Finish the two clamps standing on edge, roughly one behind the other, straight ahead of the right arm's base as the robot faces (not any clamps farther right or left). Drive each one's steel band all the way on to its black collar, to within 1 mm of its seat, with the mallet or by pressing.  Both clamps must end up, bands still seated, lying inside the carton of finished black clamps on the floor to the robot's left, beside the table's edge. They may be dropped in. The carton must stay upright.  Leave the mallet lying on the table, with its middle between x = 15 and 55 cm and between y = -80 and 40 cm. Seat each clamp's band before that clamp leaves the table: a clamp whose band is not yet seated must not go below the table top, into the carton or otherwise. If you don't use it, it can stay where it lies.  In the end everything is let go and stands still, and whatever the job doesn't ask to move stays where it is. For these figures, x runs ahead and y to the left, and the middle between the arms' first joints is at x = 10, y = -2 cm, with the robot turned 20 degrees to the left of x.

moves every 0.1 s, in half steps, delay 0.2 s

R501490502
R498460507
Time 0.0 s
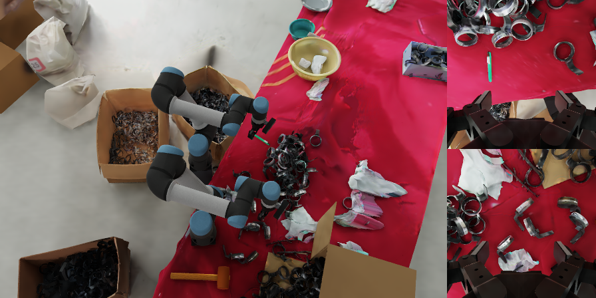C562 R552921385504600499439501421085 L545927500499600502440501420085

R495418515
R487376524
R477348531
R461328539
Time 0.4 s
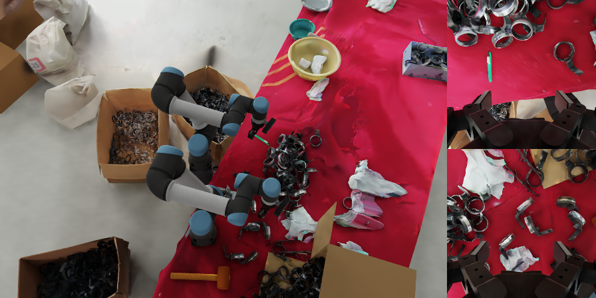C562 R552912386504600499439501421085 L545927500499600502440501420085

R443322543
R425324547
R413338547
R407356543
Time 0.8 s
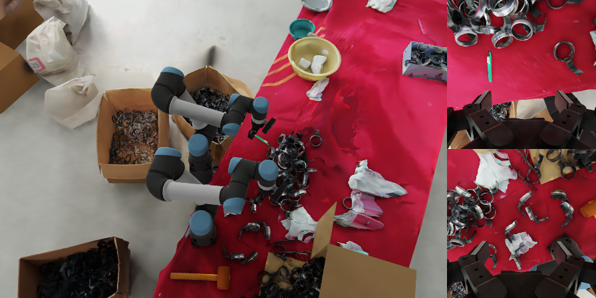C562 R544881393504600499439501421085 L545927500499600502440501420085

R411382535
R426414526
R451448517
R479480507
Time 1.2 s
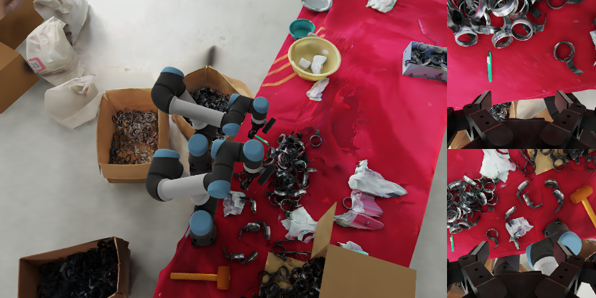C562 R529856400504600499439502421085 L545927500499600502440501420085

R494498502
hold
hold
hold
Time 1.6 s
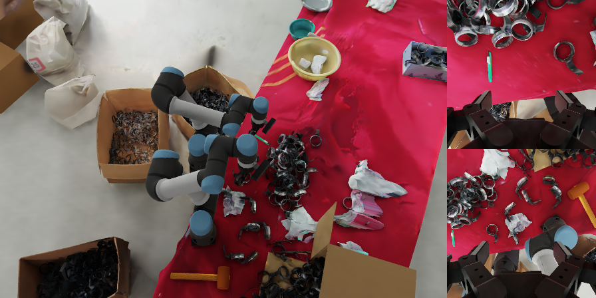C562 R524851402504600499439501421085 L545927500499600502440501420085

L504502494
L517506475500496500500
L533514448498494501500
L549524417498490501500
L558534388499488503500
L563542359499484503500
L558552333499482504500
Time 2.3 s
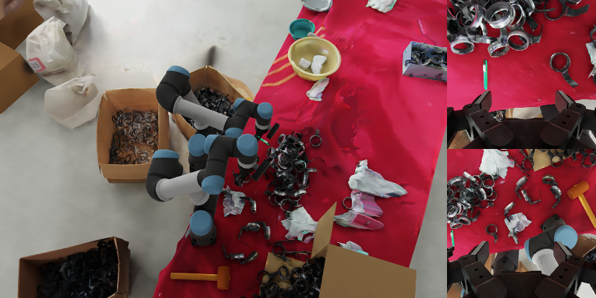C562 R524851402504600499439501421085 L551930490499600501444500417085

L549562313499480504500
L532574296499478504500
L514582285499478504500
L493588280499478504500
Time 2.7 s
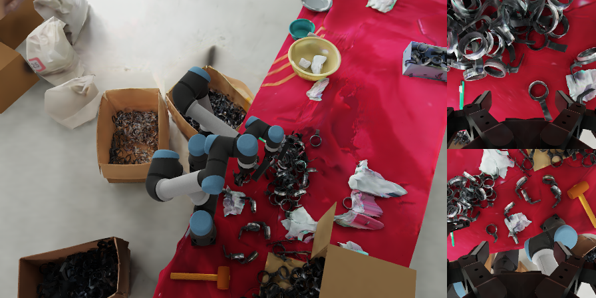C562 R524851402504600499439501421085 L561940461496600501453499411085

L473592285502478506500
L454596296502478506500
L440596311504480505500
L431592331503482503500
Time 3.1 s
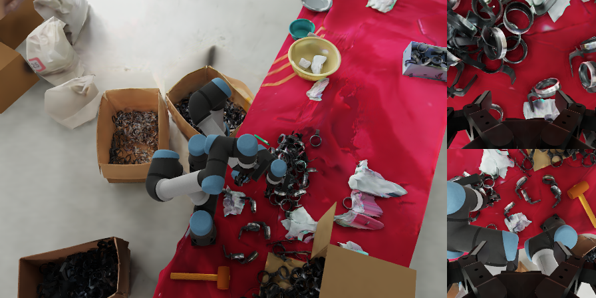C562 R524851402504600499439501421085 L559956422493600500466498406085

L428584356503486503500
L433570386503488503500
L445554415503490503500
L463534449503494501500
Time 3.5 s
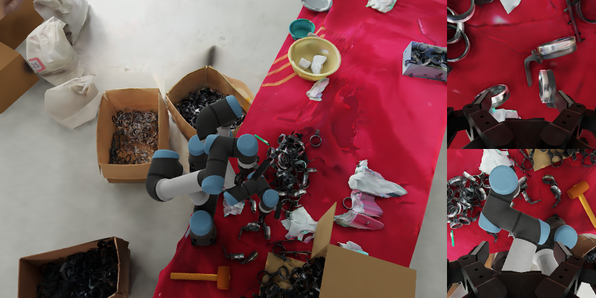C562 R524851402504600499439501421085 L548972393491600501476499403085

L484516478
L496506495
hold
hold
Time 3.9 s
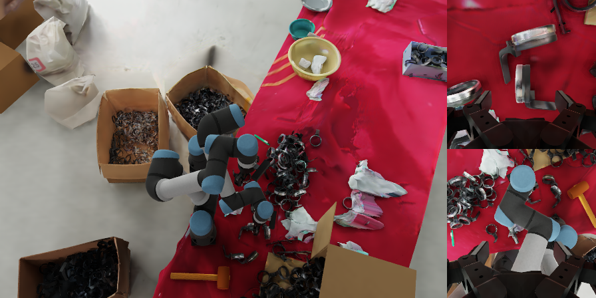C562 R524851402504600499439501421085 L542977384490600502480500402085

hold
L498508501500500500461
L498514501500500500461
L498516501500500500461
L498516501501500502476
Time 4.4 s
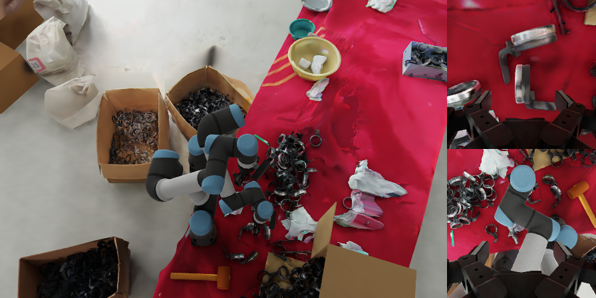C562 R524851402504600499439501421085 L542978384490600502480500402077

L496514501501500502491
L496514501
L496512501
L498510501
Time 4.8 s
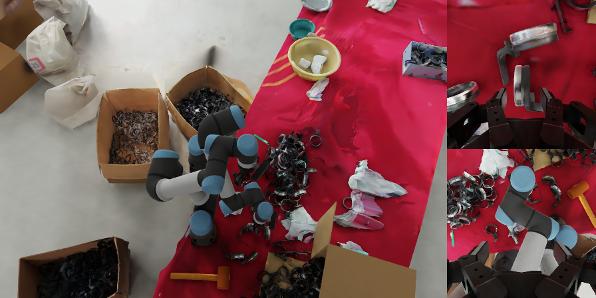C562 R524851402504600499439501421085 L541980384490599502480500402046

L498510501
L499510503
L499510503
L497510503
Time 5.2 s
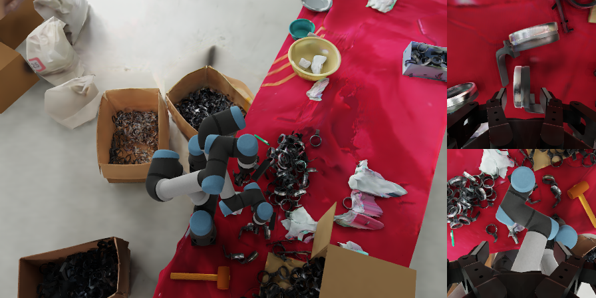C562 R524851402504600499439501421085 L541981384490599502480500402046

L498508501
L497508503
L498508501
L498508501
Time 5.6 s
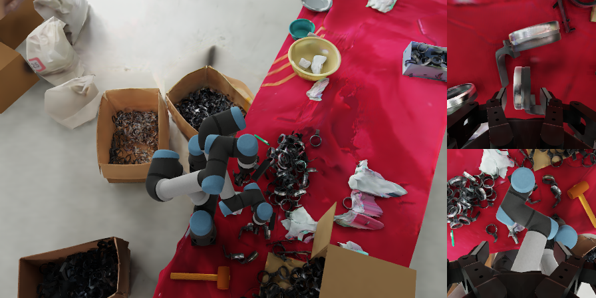C562 R524851402504600499439501421085 L541983384490599502480500402046

L498508501
L498506501
L498508501
L498508501
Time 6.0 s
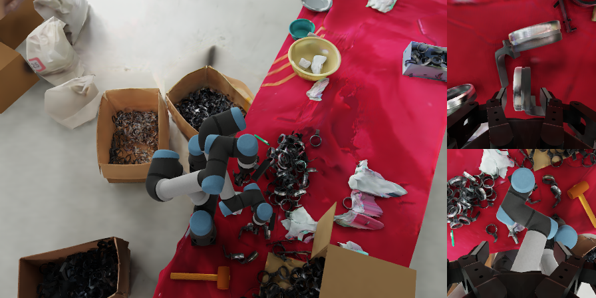C562 R524851402504600499439501421085 L541984384490599502480500402046

L496508501
L496506501
L496504501500500500460
L499504503500500500460
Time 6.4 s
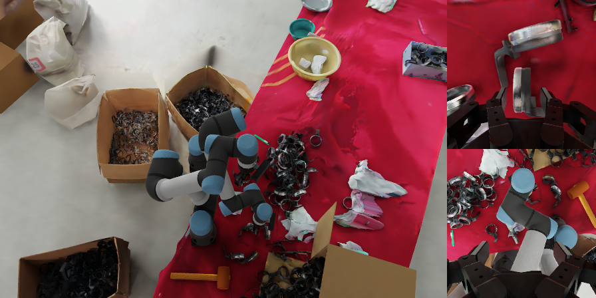C562 R524851402504600499439501421085 L541984384490599502480500402046

L499502503500500500460
L500500500500500500469
L500500500502500499482
L500500500500500500482
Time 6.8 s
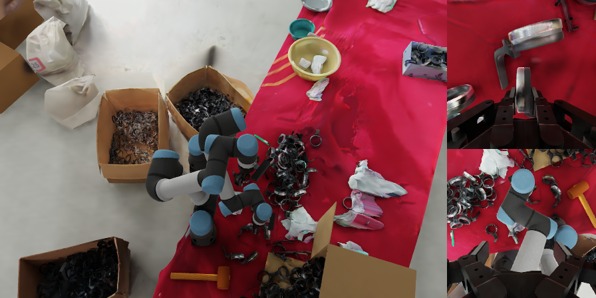C562 R524851402504600499439501421085 L541985384490599502480500402018

L500500500500500500482
hold
hold
hold
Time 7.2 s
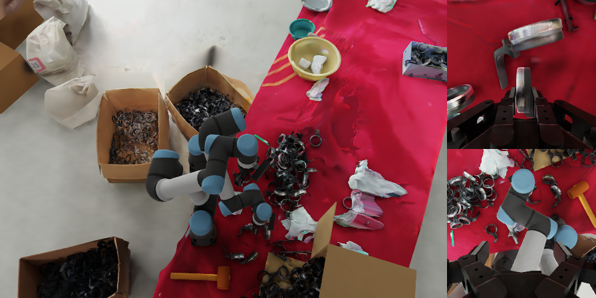C562 R524851402504600499439501421085 L541985384490599502480500402018

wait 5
L500480500
L498432501
L493370505
L487328511
L483326519
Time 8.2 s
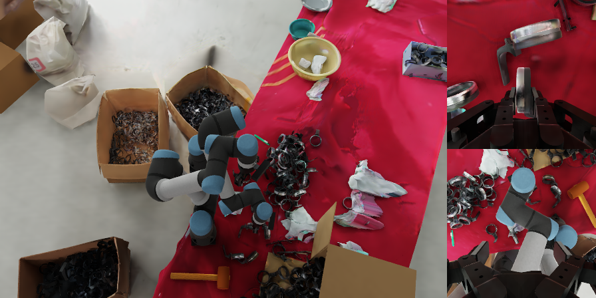C562 R524851402504600499439501421085 L540979385490599503480501402019

L485372518
L493434509
L498480501
L501494497
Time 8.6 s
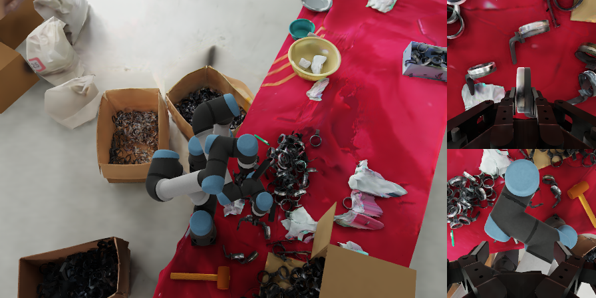C562 R524851402504600499439501421085 L538953388490599503480501402019

L499494498
L499494498
L499496498
hold
hold
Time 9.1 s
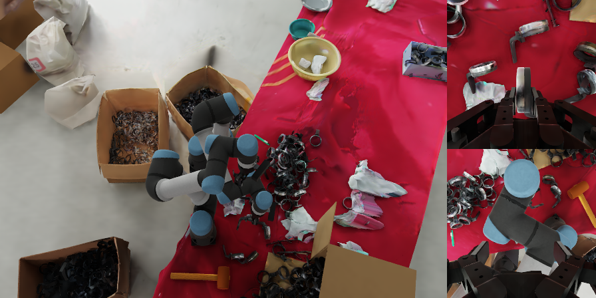C562 R524851402504600499439501421085 L538951388490599502480500402019

L506498506
L524492521
L553486547499498498490
L578478579497496499490
L600472609497494499490
L613466641497492499490
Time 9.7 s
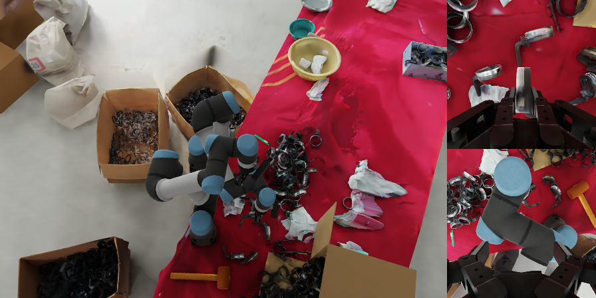C562 R524851402504600499439501421085 L543950392490600502480500402019

L619462670499492496490
L616456699497492497490
L606454726497492497490
L589452749497490497490
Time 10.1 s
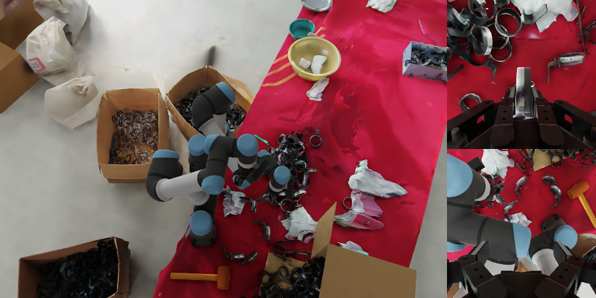C562 R524851402504600499439501421085 L563943418492600499485498401019

L567450765499490496490
L539448776501490496490
L510448783501490496490
L479448781501490496490
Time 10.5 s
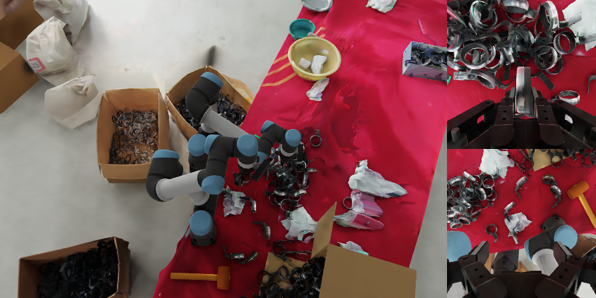C562 R524851402504600499439501421085 L579935462494600497490497401019

L450450770501490496490
L424452755501490496490
L402454734503490497490
L383458710503490497490
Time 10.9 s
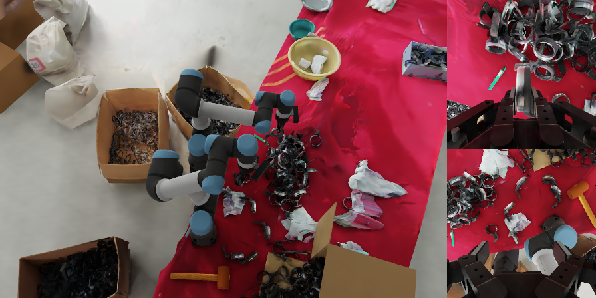C562 R524851402504600499439501421085 L575925511497600497496497400018

L374462684504492499490
L373466657502492499490
L377472628502492499490
L387476601502494499490
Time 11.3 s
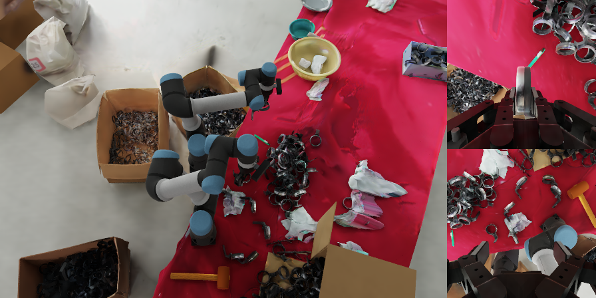C562 R524851402504600499439501421085 L555918548500600499502499400018

L404480576502496499490
L426486554
L454492531500496500490
L477498514
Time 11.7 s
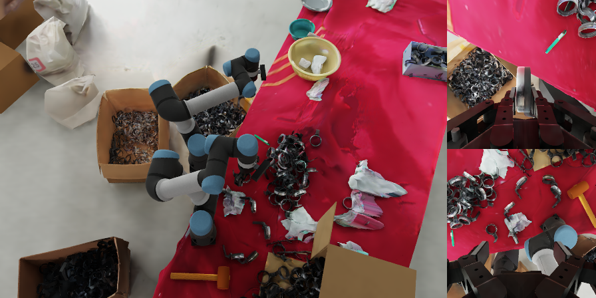C562 R524851402504600499439501421085 L536913565500600500505500400018

L492500503
hold
hold
hold
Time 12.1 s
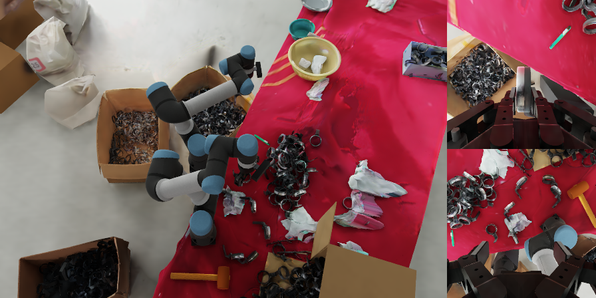C562 R524851402504600499439501421085 L532913568500600500506500400018

hold
L502506506
L512516521
L527532546
L541552575
L548574602
L549596627
L543620646
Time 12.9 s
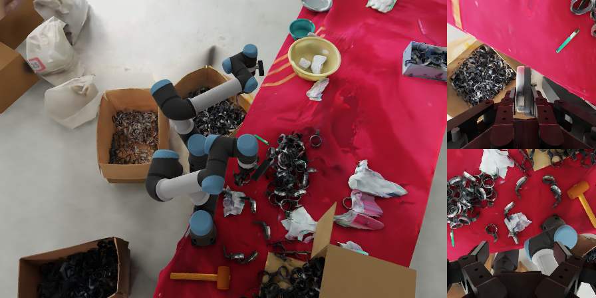C562 R524851402504600499439501421085 L536919577500600500506500400018

L532644665
L514672679
L491696687
L464720688
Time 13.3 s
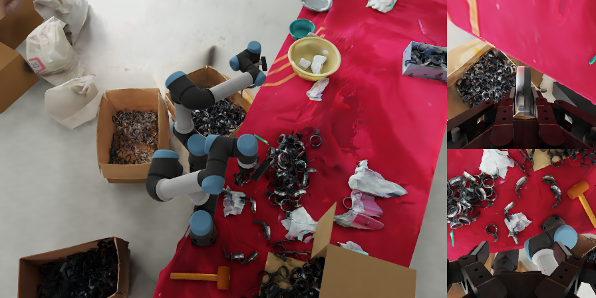C562 R524851402504600499439501421085 L543941603500600500506500400018

L436740681
L449662615
L432670602
L410692599
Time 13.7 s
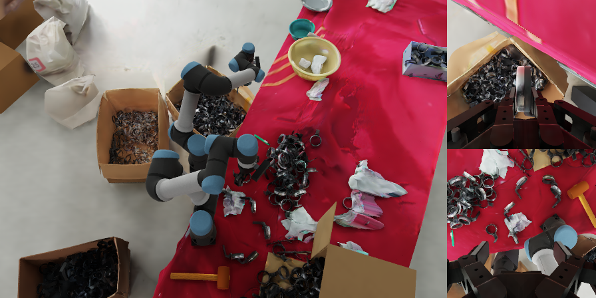C562 R524851402504600499439501421085 L537979635500600500506500400018

L418674588
L404676570
L385692559
L395672551
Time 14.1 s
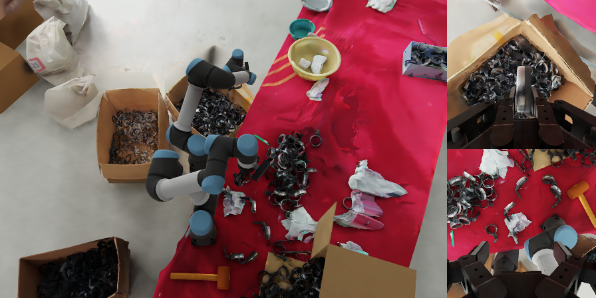C562 R524851402504600499439501421085 L523999651500600500506500400018

L395666533
L384672519
L343728512
L354702494
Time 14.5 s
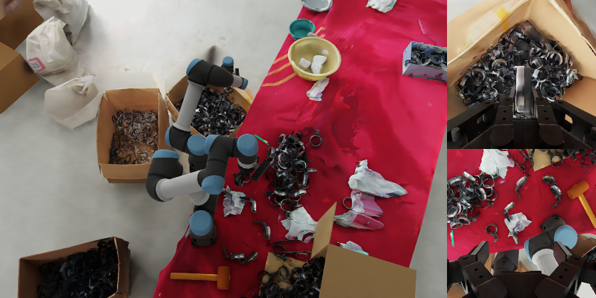C562 R524851402504600499439501421085 L504999659500600500506500400018

L374674480
L395642473
L423606474
L451564481
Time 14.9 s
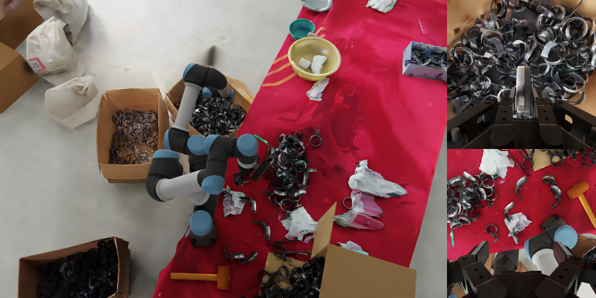C562 R524851402504600499439501421085 L479999658500600500506500400018

L478532491
L492512496
L499506498
L499506498
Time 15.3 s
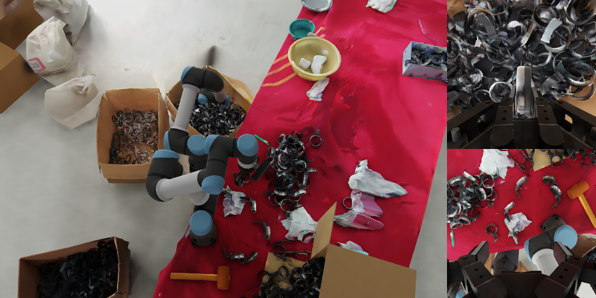C562 R524851402504600499439501421085 L471999656500600500506500400018

L499506498
L499504498
hold
hold
L499494498500500500537
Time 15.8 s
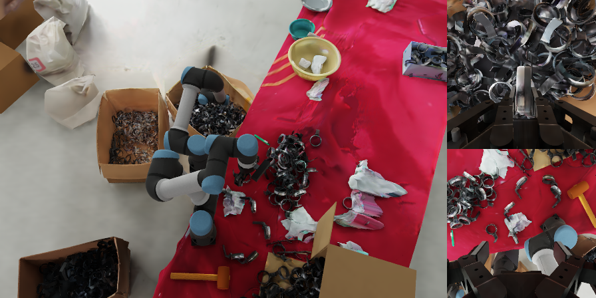C562 R524851402504600499439501421085 L471999656500600500506500400018

L499488498500500500537
L500488500500500500537
L501492502500500500528
L501494504500500500515
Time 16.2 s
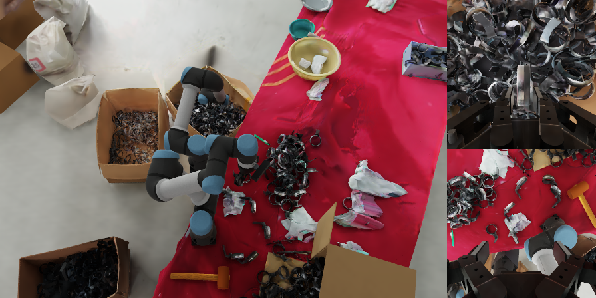C562 R524851402504600499439501421085 L471999655500600499506499400033

L501494504
L501494504
L501496502
hold
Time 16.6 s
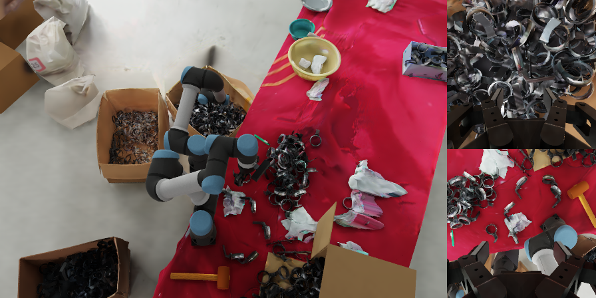C562 R524851402504600499439501421085 L471999655500600499506499400055

hold
hold
hold
hold
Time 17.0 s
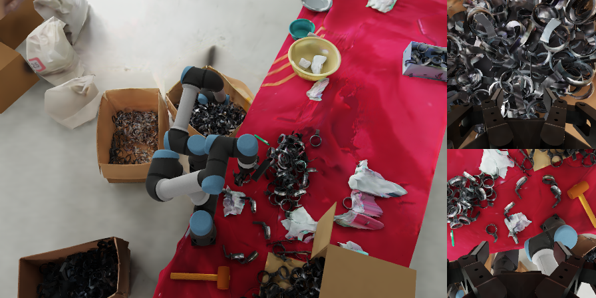C562 R524851402504600499439501421085 L471999655500600499506499400055

hold
L505492502
L524468509
L551434518
L583394524
L608360524
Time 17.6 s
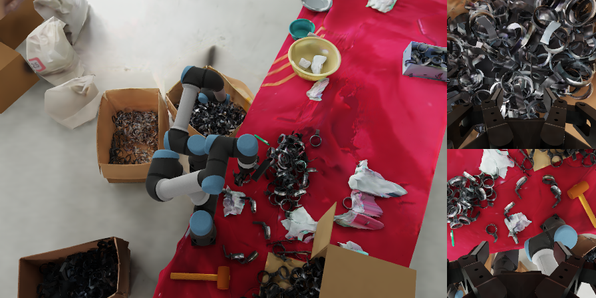C562 R524851402504600499439501421085 L473999656500600499507499400055

L631326516
L647298502
L659274483
L665258457
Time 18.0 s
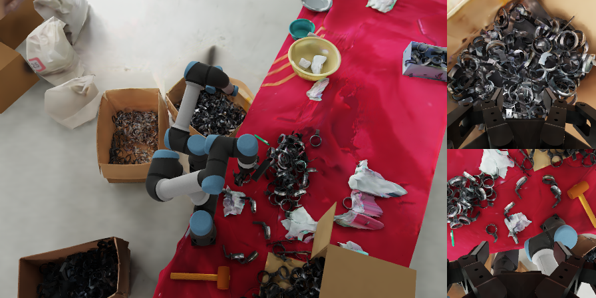C562 R524851402504600499439501421085 L493999660500600499507499400055

L662244429
L604332445
L593330427
L592314400
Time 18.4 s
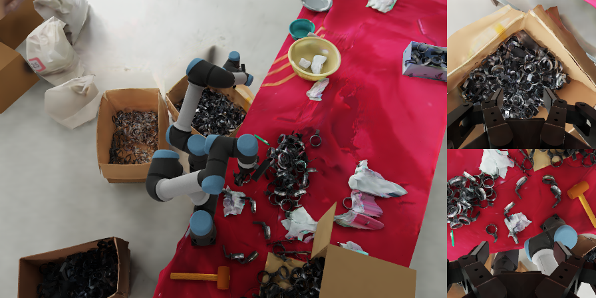C562 R524851402504600499439501421085 L521999652500600499507499400055

L583332410
L567336396
L556328375
L562268319
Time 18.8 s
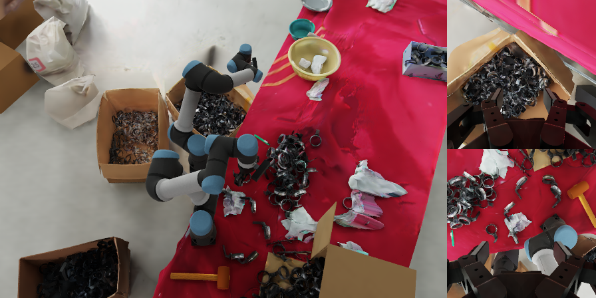C562 R524851402504600499439501421085 L535982637500600499507499400055

L533290315
L508314317
L485338325
L471362338
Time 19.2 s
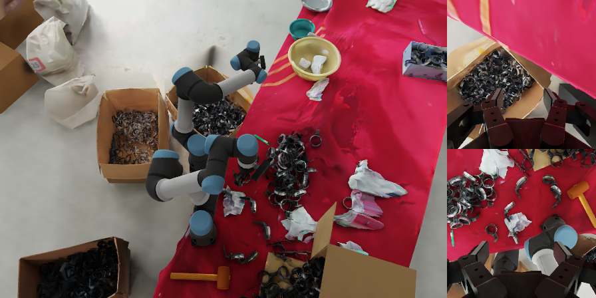C562 R524851402504600499439501421085 L543945608500600499507499400055

L459388358
L456412380
L456434405
L465456432
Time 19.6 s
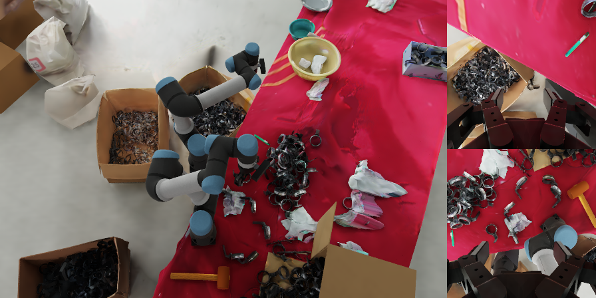C562 R524851402504600499439501421085 L537921580500600500507500400055

L477474459
L492492482
L498500494
L502504499
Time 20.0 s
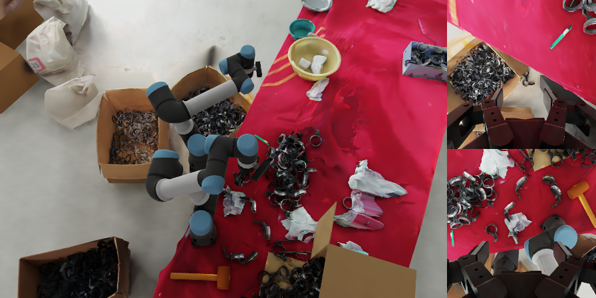C562 R524851402504600499439501421085 L532913568501600500507500400055

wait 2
L508504497501502502500
L528508488501508502500
L557514474501514502500
L588522454501522502500
L615528434501530502500
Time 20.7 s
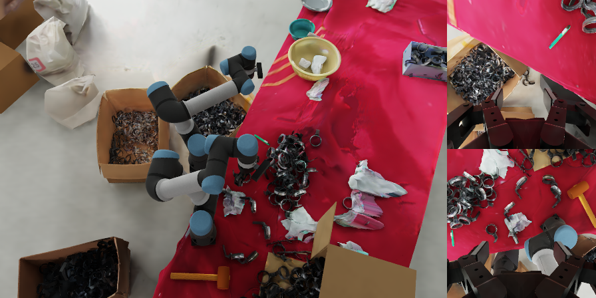C562 R524851402504600499439501421085 L534913567500600500504500400055

L636536410501538502500
L650544384501542502500
L659552353501546502500
L660558321501550502500
